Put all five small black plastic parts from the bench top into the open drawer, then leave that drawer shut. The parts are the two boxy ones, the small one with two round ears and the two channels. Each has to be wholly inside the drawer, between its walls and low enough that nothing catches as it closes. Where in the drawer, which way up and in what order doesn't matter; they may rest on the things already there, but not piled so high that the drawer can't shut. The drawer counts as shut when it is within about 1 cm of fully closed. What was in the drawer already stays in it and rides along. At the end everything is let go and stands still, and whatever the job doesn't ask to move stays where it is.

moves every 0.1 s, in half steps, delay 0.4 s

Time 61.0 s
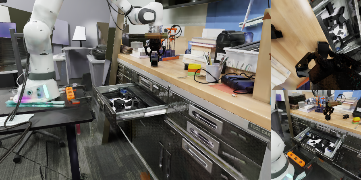C518 R531552568501600501401501515044e428443520

R478482486496498507490
R479492489496498507490
R480492490497498505490
R482490491497498505490
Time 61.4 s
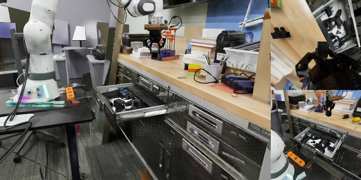C518 R531540567503600502401502516044e424439518

R484488492
R488488494
R494490495
R497494496
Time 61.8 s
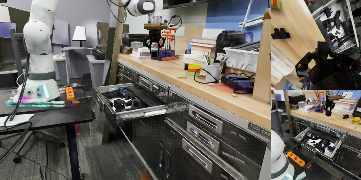C518 R530540566501600501401501516044e424439518

hold
hold
hold
hold
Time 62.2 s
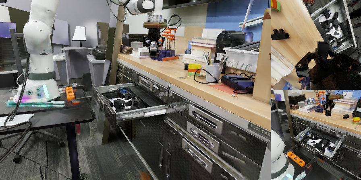C518 R528538565500600500401500516044e423438518

hold
hold
hold
R487504482500506500490
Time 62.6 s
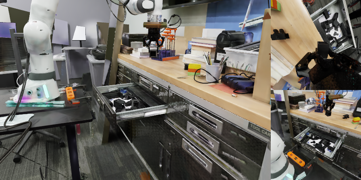C518 R528538565499600500401499515044e423438517

R472506463500514500490
R453512442501522498490
R443512431502530496490
R438514428502534496490
R450508449502528496490
R450512452503528495490
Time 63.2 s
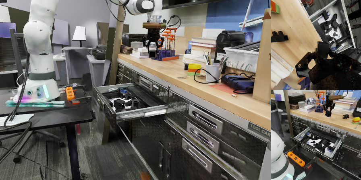C518 R525540561498600499402498518044e421436516

R450516449501530494490
R445522440501532494490
R455518452501528494490
R456520450501528494490
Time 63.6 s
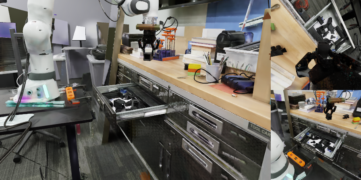C518 R518542550497600500405497530044e414432512

R454522449501530494490
R449528442501532494490
R460522455501528494490
R460526455501528494490
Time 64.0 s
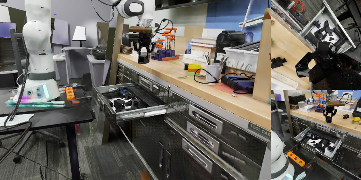C518 R510545541497600500409497541044e408429509

R461530453501530494490
R458536447501534494490
R466528458501528494490
R467534459501528494490
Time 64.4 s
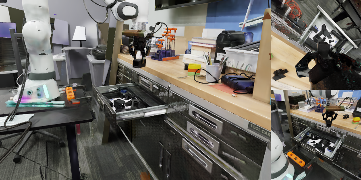C518 R503550532497600500415497552044e403427506

R467538459501530494490
R464546452499532493490
R472538463499526493490
R474542464499528493490
